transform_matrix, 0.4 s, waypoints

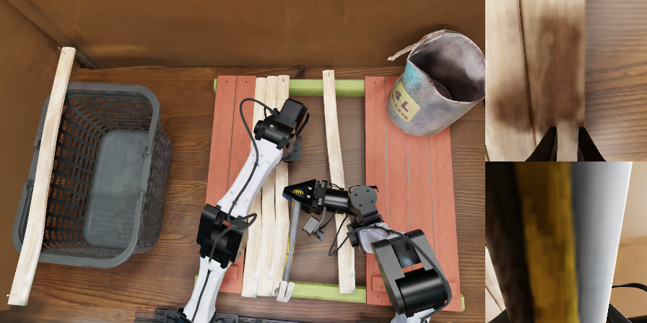R 339 25 149, 17 98 0, 11 -2 99, 35. L 465 42 66, 13 -1 -99, -3 -100 1, 13. Camera 156 7 1128, 26 13 -96, 4 -99 -13
right matrix: -0.979 0.112 0.173 0.339 0.172 -0.016 0.985 0.025 0.113 0.994 -0.003 0.149; gripper: 0.035
left matrix: 0.991 -0.031 0.130 0.465 -0.029 -0.999 -0.014 0.042 0.130 0.010 -0.991 0.066; gripper: 0.013

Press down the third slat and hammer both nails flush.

right matrix: -0.956 0.237 0.170 0.341 0.170 -0.022 0.985 0.028 0.238 0.971 -0.019 0.149; gripper: 0.000
left matrix: 0.992 -0.031 0.120 0.465 -0.032 -0.999 0.005 0.046 0.120 -0.008 -0.993 0.054; gripper: 0.012
